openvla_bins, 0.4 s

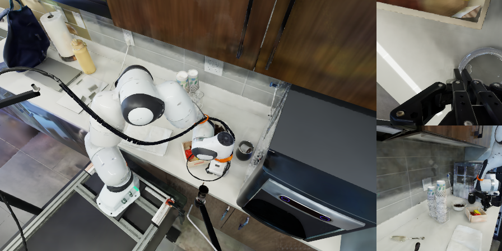R 146 249 1149, -1 57 82, 91 -34 25, 7. Camera 1106, 0 -57 -82

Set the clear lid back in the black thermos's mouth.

142 90 83 129 129 128 0
